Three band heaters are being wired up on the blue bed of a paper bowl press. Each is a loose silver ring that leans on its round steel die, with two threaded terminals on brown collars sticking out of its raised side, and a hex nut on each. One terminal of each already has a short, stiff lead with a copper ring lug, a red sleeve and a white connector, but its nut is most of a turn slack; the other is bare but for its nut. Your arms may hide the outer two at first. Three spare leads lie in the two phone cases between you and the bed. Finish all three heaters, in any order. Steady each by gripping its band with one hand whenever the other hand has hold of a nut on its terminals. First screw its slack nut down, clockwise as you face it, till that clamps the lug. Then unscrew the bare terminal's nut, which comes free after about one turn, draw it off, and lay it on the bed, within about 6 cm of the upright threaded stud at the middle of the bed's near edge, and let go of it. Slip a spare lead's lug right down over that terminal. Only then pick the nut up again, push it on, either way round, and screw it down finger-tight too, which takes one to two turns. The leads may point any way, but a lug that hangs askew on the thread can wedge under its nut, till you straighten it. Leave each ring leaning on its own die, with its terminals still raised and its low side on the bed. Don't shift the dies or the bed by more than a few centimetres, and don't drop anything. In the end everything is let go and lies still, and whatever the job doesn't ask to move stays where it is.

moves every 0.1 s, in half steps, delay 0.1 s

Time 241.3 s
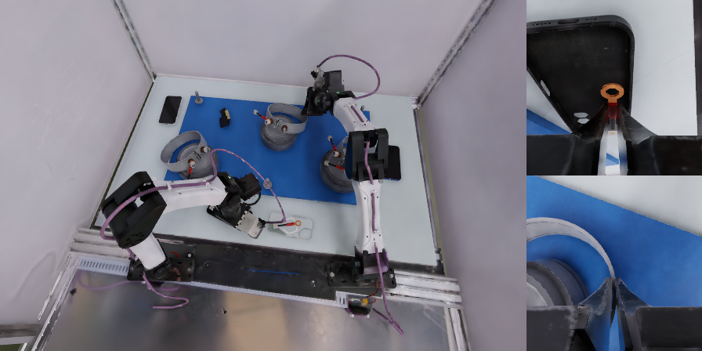C562 R543718435458569559591534525005 L470726331499600499447499415008

L514438518529486490493
L520452534539480491493
L530456553547476490493
L539460574549472488493
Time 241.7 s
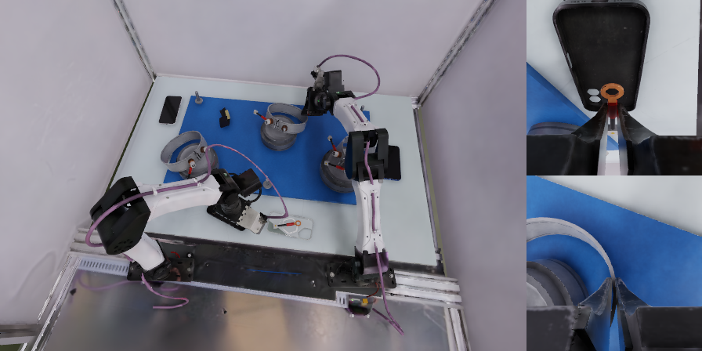C562 R543718435458569559591534525005 L472720334502599511452510413008

L549454591550470484493
L548456585542474483493
L559456588542478481493
L559456590540480481493
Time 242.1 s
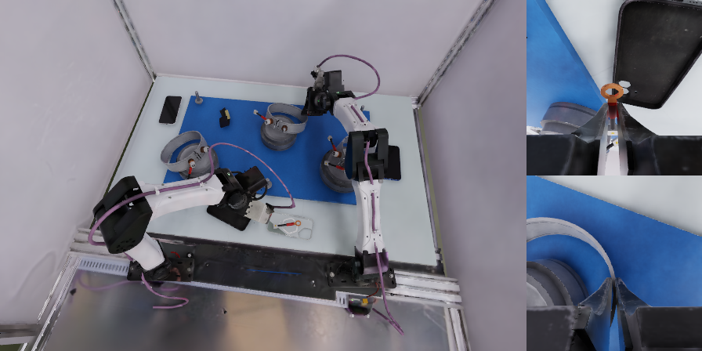C562 R543718435458569559591534525005 L478716344505595530462529412008

L559456590540480481493
L564452597542478479493
L566450599542478479493
L566448599542478479493
